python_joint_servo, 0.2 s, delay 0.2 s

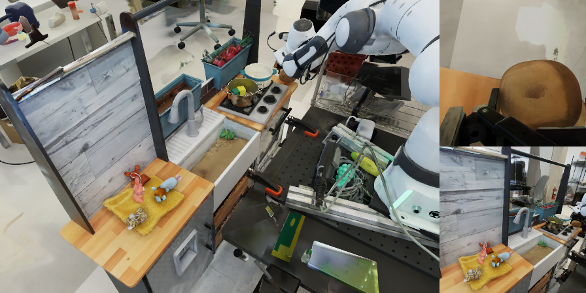R joints -48 88 4 -49 -31 161 -126, 579 -590 136, 21 -40 -89, -96 -27 -10, 90. Camera 103 625 926, 41 -57 -71, -81 -59 0
arm.servo_j([-0.832, 1.543, 0.065, -0.854, -0.535, 2.806, -2.197])
arm.gripper.move(0.090)

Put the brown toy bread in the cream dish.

arm.servo_j([-0.829, 1.595, 0.076, -0.779, -0.507, 2.790, -2.237])
